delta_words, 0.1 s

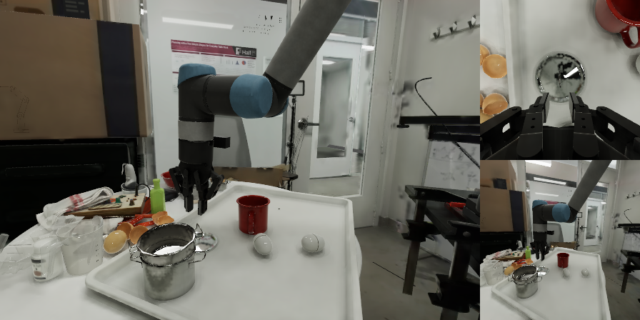R -103 200 517, -5 100 6, 92 7 -39, 26. Camera 309, 0 18 98, 100 0 0

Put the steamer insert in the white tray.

R right 4 up 36 near 43 tipaway 3 cw 2 tipleft 2
